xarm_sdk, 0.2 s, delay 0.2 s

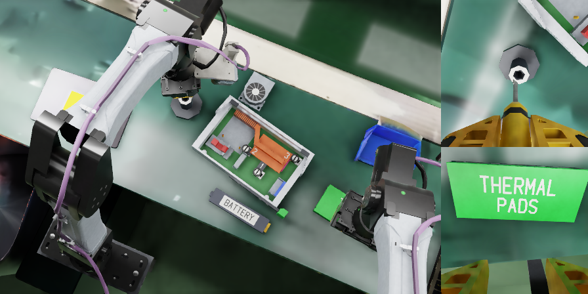R 232 -196 97, -4 0 -100, -10 -99 1, 40. L 351 194 135, 3 1 -100, -89 -46 -3, 19. Camera 57 -7 1064, 22 9 -97, 39 -92 0
right.set_servo_cartesian([232.0, -195.6, 97.4, 179.7, 2.1, -6.0])
right.set_gripper_position(364)
left.set_servo_cartesian([351.4, 194.1, 134.7, -178.1, -0.4, -62.9])
left.set_gripper_position(170)

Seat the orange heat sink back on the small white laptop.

right.set_servo_cartesian([272.4, -103.4, 98.2, 180.2, 0.4, -12.3])
right.set_gripper_position(227)
left.set_servo_cartesian([351.6, 194.3, 133.7, -178.4, -0.3, -63.3])
left.set_gripper_position(46)
